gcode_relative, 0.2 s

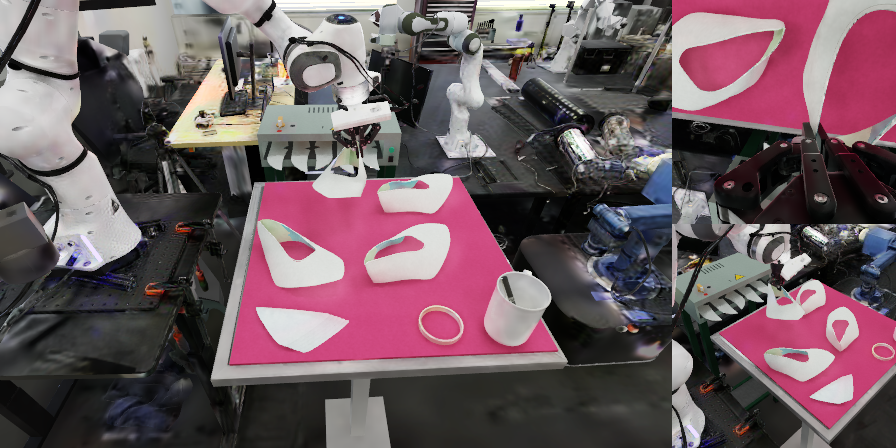R 625 226 150, 16 15 -98, -98 -6 -17, 7. Camera 531 -680 632, 2 78 -63, 100 -4 0

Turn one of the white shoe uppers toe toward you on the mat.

G91 G1 X-0.4 Y0.2 Z0.6 A0.0 B0.0 C0.0 S0.4
